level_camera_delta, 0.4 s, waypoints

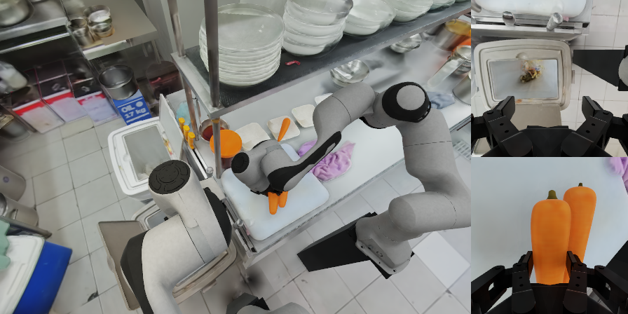R 176 880 348, 46 89 5, 88 -45 -11, 42. L -99 650 155, 1 100 -1, 54 -1 -84, 85. Camera 946, 2 86 51, 100 -2 0

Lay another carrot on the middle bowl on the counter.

R504449511500500503460
